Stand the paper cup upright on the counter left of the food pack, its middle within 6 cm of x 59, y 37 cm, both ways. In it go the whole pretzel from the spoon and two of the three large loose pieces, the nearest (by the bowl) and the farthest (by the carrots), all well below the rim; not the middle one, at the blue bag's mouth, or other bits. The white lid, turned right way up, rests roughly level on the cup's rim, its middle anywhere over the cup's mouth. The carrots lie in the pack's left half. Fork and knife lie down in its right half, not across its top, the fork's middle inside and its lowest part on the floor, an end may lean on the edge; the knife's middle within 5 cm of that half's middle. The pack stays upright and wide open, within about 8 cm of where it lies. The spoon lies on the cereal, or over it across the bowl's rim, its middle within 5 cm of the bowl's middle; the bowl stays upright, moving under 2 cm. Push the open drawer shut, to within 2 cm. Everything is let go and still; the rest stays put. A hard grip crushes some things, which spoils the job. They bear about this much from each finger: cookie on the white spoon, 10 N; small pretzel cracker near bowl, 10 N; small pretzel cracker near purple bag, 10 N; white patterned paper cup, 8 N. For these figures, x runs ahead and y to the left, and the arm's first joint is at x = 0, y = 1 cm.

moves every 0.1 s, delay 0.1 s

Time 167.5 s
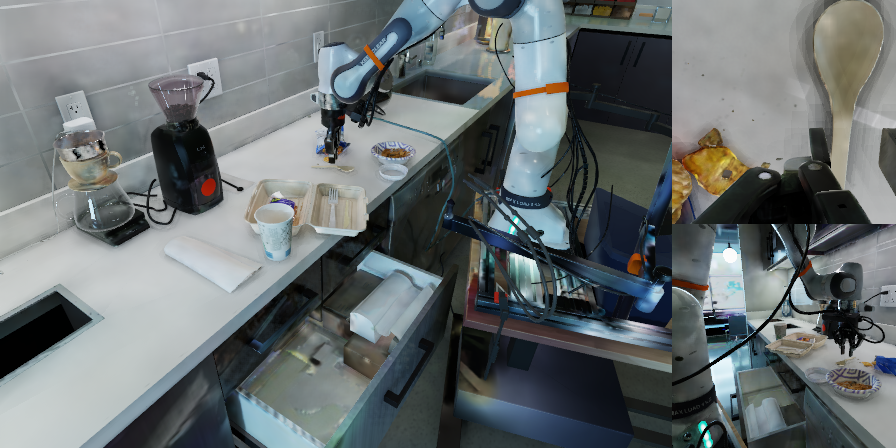C534 R495652567500600499478499402029e588524526

R495517504
R495516504
R495513503
R496510503
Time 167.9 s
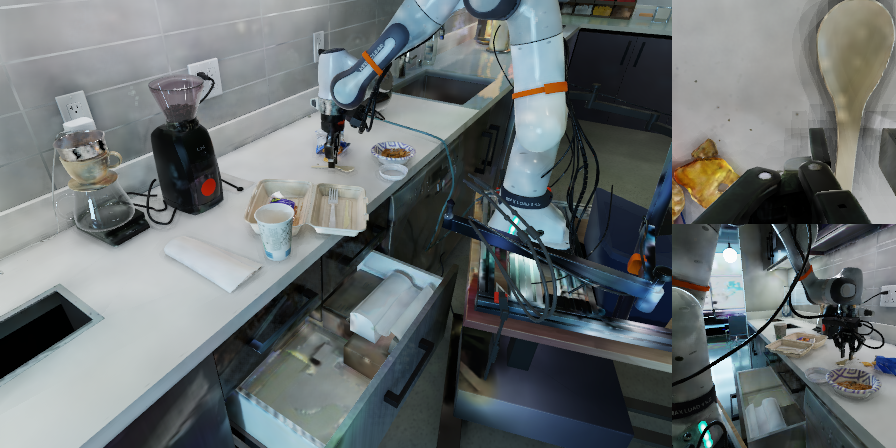C534 R495655567499600499478499402029e587526527

R496507503
R496506503
R496505503
R496505503
R496505503501501500472
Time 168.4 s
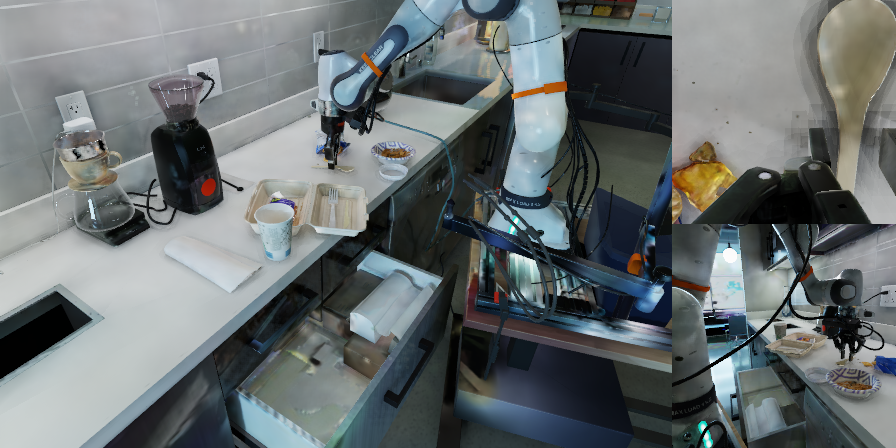C534 R495656567499600499478499402029e586526527

R496504503501501500472
R497503503501501500475
R497501503501501499485
R498500502501501499489
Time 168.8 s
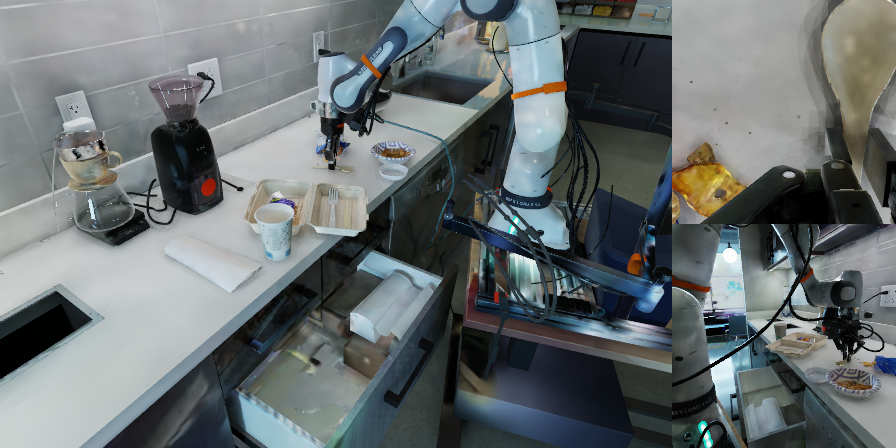C534 R494658567499600499478499402011e585527528

R498500502501501499489
R499500501500500499489
hold
hold
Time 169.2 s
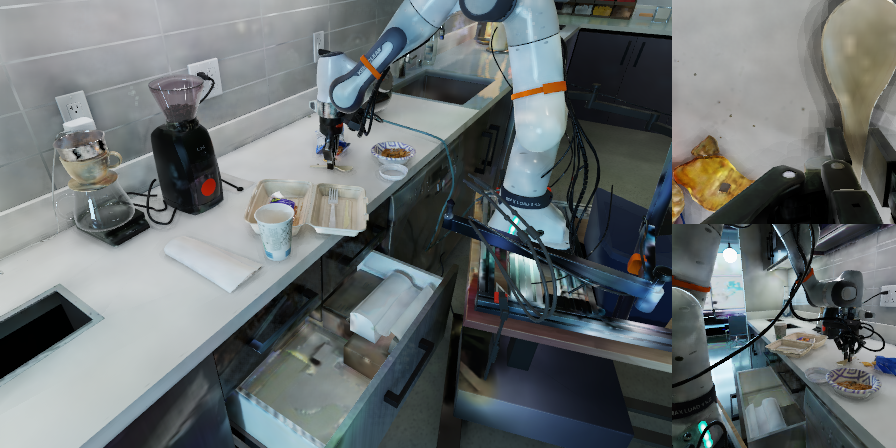C534 R493658568499600500477500403011e585527528

R502500499
R503500498
R503500498
R503500498
R503500498
R502500499
